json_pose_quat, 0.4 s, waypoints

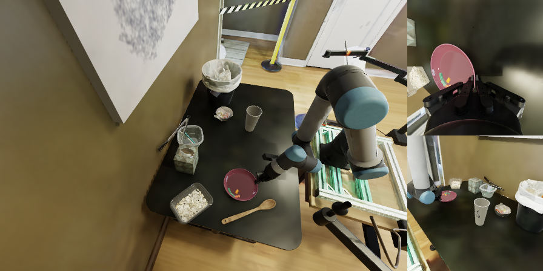R 373 251 35, 38 20 -90, -82 -39 -43, 4. Camera 515 747 985, 20 -59 -79, -95 -32 -1
{"arm": {"position": [0.373, 0.251, 0.035], "rotation": [0.189, -0.826, 0.520, -0.109], "gripper": 0.004}}

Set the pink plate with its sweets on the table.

{"arm": {"position": [0.369, 0.251, 0.032], "rotation": [0.187, -0.826, 0.521, -0.107], "gripper": 0.000}}
